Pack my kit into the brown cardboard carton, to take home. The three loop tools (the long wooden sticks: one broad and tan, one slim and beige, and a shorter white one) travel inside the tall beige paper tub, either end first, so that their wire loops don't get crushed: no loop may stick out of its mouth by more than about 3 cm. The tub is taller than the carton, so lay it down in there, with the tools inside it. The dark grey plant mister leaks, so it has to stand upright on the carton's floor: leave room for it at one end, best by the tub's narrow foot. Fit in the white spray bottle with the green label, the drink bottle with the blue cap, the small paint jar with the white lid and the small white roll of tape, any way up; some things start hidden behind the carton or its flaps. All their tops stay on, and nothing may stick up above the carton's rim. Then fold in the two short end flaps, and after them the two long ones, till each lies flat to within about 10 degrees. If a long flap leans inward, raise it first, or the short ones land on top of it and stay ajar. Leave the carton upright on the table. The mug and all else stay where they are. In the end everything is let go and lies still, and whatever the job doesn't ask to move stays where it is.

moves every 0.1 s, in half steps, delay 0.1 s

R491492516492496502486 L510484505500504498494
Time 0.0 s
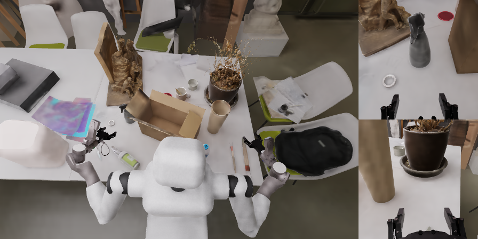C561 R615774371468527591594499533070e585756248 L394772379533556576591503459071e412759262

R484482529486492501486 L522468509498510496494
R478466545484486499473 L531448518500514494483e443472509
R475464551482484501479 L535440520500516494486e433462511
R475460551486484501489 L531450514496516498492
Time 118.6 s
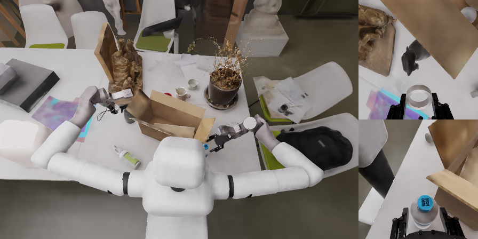C561 R545758346424562479474501597055e630694291 L406744403501594534535532412044e375684305

L565402483520528503490
L569440484508526506490
L571474488499524510490
L571492488495522512490
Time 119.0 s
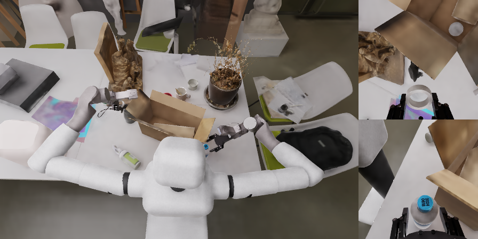C561 R545758346424562479474501597055e630694291 L418729400505591541517540410044e374682303

L567510487491518514490
L565528489487516515490
L565538487483514515490
L561544491481514513490e549446555
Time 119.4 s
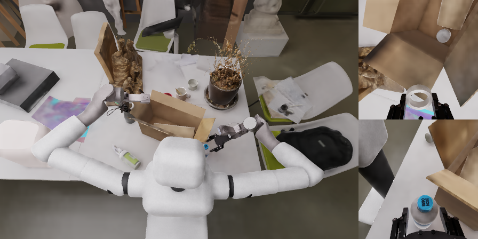C561 R545758346424562479474501597055e630694291 L432732397501594534502534406044e380674312

L556546495481514513490e555448557
L548544498485512515490
L534526500492508508490
L530534506488508503490
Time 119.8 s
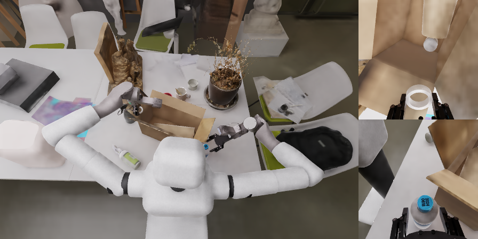C561 R545758346424562479474501597055e630694291 L443741396495597523491522403044e390666323

L537546516482510503490e557480551
L545558516478510505490e571482562
L521534513488506505490
L516542509488504503490
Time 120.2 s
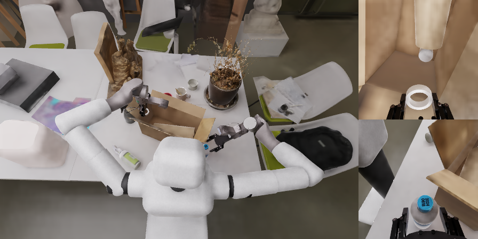C561 R545758346424562479474501597055e630694291 L450749398494599512484511402044e400664332

L517558511482506501490
L520568509480508501490
L508570502482504503490e544522540
L498574494482500505490e540524536
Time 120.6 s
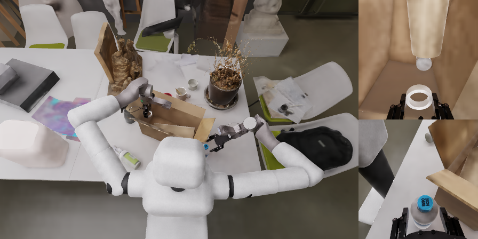C561 R545758346424562479474501597055e630694291 L454760400494600500479499402044e407668340

L492564496486500507490
L491564489488500507490
L491568488486500505490
L491560488488500505490
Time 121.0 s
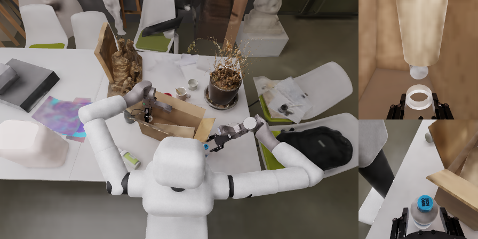C561 R545758346424562479474501597055e630694291 L452773399490599490479488403044e413673346

L493552490492500504490
L496546492494500502490
L496542494
L498534496496500502490
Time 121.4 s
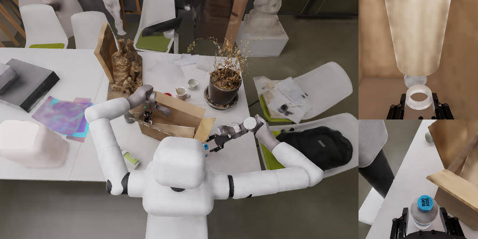C561 R545758346424562479474501597055e630694291 L450783397487598485480482404044e416679349

L498520498
L500516498
L500516498
L500518498
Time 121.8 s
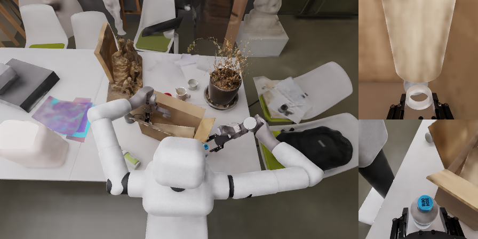C561 R545758346424562479474501597055e630694291 L450787397487598483480481404044e417682350

L500516500
L502514500
L502512500
L502512498
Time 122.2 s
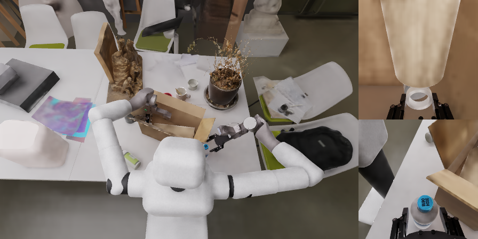C561 R545758346424562479474501597055e630694291 L450790397487598483480480404044e417683350

L500510498
L500506500
L502504500
hold
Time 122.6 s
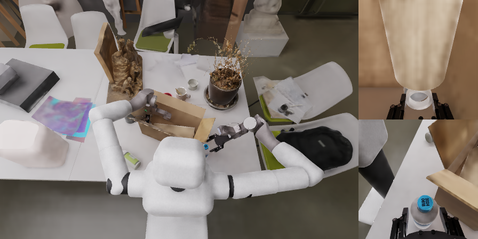C561 R545758346424562479474501597055e630694291 L450792397487598483480480404044e418684351

hold
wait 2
L500500500500500500514
L500500500500500500509
L500500500500500500507
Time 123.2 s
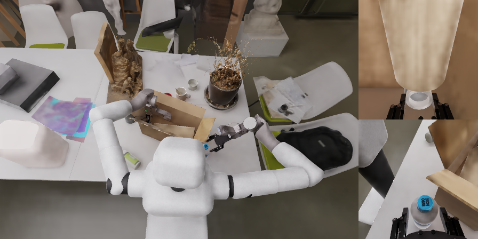C561 R545758346424562479474501597055e630694291 L450792397487598483480480404048e418684351

hold
hold
hold
L502480502
L504460504
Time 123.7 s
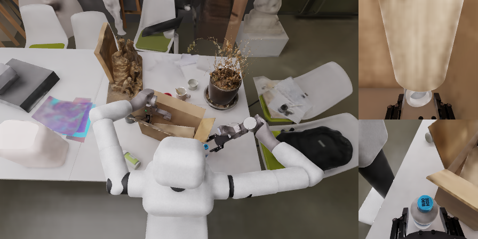C561 R545758346424562479474501597055e630694291 L450791396487598483480480404052e418683350

L510426507
L516404507
L521390515506496496500
L521388519512492495500
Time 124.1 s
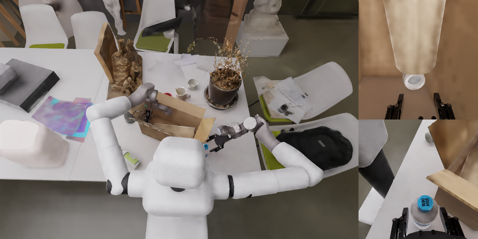C561 R545758346424562479474501597055e630694291 L452777397487598483480480404052e417676348

L517388525520486491509
L511390529525482487509
L479398519527488481508
L452406508529494475500
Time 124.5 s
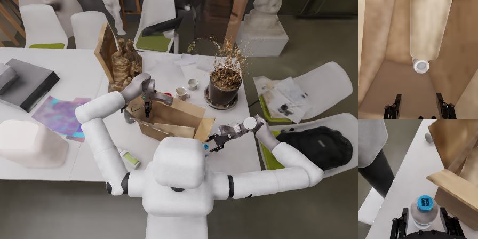C561 R545758346424562479474501597055e630694291 L454755402495600496489495401061e410667340

L426420494527500473500
L419428488527504473500
L413434483525504473500
L413434483526504471500
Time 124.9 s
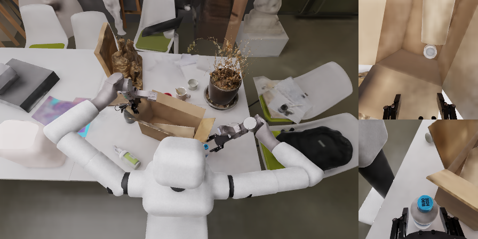C561 R545758346424562479474501597055e630694291 L439740401513598515489517402063e389667321

L420452492521502473500
L428468498515498477500
L432476502511496479500
L441502517503490480500
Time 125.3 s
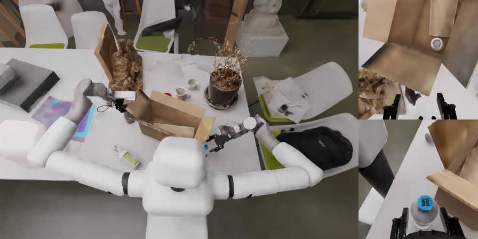C561 R545758346424562479474501597055e630694291 L424731400530591528492532405063e376677305

L448530529493486484500
L452546534489486485500
L460554536487484489500e510508539
L470560537482484491500e516506549
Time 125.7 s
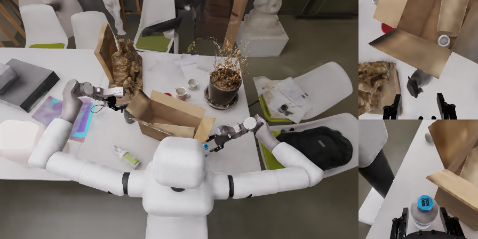C561 R545758346424562479474501597055e630694291 L414736406538588528504528404063e376680306

L480560537482486491500
L485538523490492495500
L491536518492494498500
L495540520492494496500
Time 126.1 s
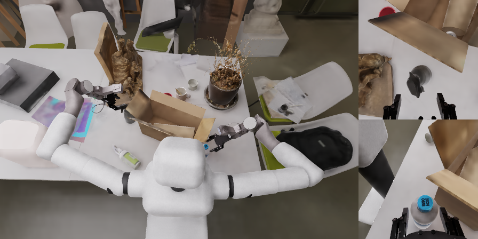C561 R545758346424562479474501597055e630694291 L410746412541588523514519403063e379681315

L495542518492494498500
L495534514492494498500
L497526512494496498500
L502522508
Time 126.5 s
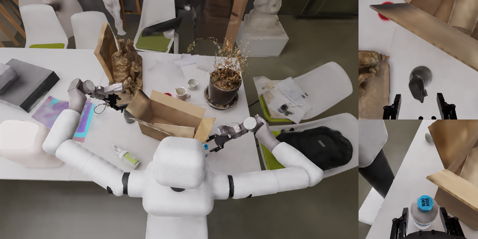C561 R545758346424562479474501597055e630694291 L409753416542589520518513403063e382682320

L506516504
L508512502
L506510502
L506510502
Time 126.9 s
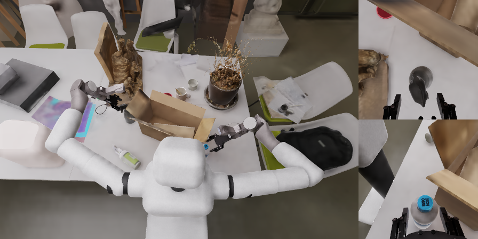C561 R545758346424562479474501597055e630694291 L410757417542589519519512403063e383683322

L506510502
L506510502
L506508502
L504502502
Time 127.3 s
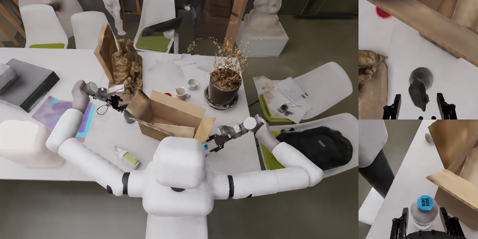C561 R545758346424562479474501597055e630694291 L411759417542589519519512403063e383683323

hold
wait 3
L508512502
L514524507
L516532507
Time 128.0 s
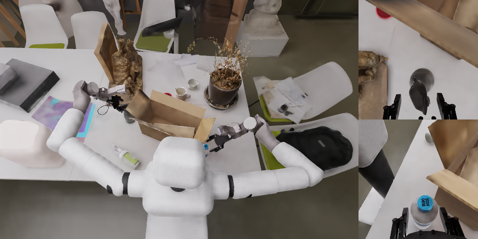C561 R545758346424562479474501597055e630694291 L412760418542589520519513403063e384684324

L516532507
L508520502498500500460
L502506500498500500460
L500500500500500500460
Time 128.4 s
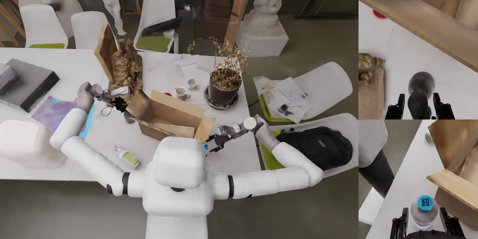C561 R545758346424562479474501597055e630694291 L414765419542589519519512402043e385685326

L500500500500500500465
L500500500500500500465
L500500500500500500465
L500478498
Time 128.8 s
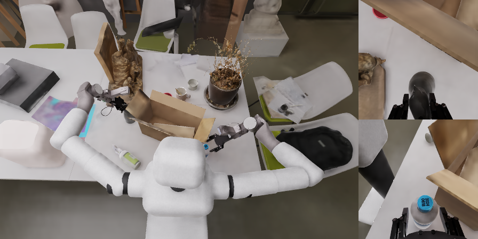C561 R545758346424562479474501597055e630694291 L414765419542589519519512402036e385685326

L498458496
L498444498
L498442500
L500462502
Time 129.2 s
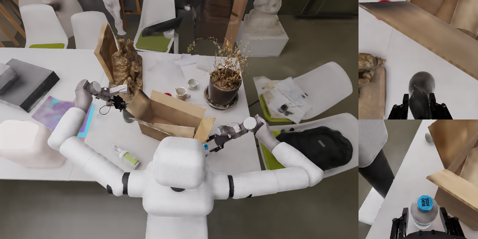C561 R545758346424562479474501597055e630694291 L414759417542589518518511402036e384683325

L500482504
L498494502
L498494502
L498494502
L498494502
L500496502
